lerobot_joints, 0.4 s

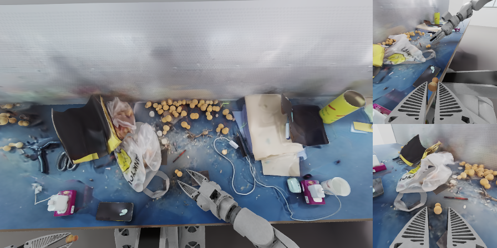R joints -61 -85 -56 -116 62 -7 13, 271 -166 48, 55 62 -56, 75 -67 0, 46. L joints 145 58 -46 -122 -38 11 -59, 78 236 121, 33 -75 -57, -91 -40 0, 21. Base. Camera 174 -167 786, 43 -2 -90, -4 -100 0
{"right_j1.pos": -60.9, "right_j2.pos": -85.1, "right_j3.pos": -55.8, "right_j4.pos": -115.9, "right_j5.pos": 62.1, "right_j6.pos": -6.8, "right_j7.pos": 13.0, "right_grip.pos": 38, "left_j1.pos": 145.4, "left_j2.pos": 58.4, "left_j3.pos": -46.0, "left_j4.pos": -122.2, "left_j5.pos": -37.5, "left_j6.pos": 11.1, "left_j7.pos": -59.4, "left_grip.pos": 18, "forward.pos": 0.0, "left.pos": 0.0, "turn_left.pos": 0.0}

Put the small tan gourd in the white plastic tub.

{"right_j1.pos": -60.2, "right_j2.pos": -78.4, "right_j3.pos": -56.6, "right_j4.pos": -111.4, "right_j5.pos": 59.4, "right_j6.pos": -8.4, "right_j7.pos": 12.4, "right_grip.pos": 32, "left_j1.pos": 145.4, "left_j2.pos": 58.4, "left_j3.pos": -46.0, "left_j4.pos": -122.2, "left_j5.pos": -37.5, "left_j6.pos": 11.1, "left_j7.pos": -59.4, "left_grip.pos": 17, "forward.pos": -0.2, "left.pos": -0.2, "turn_left.pos": 0.0}
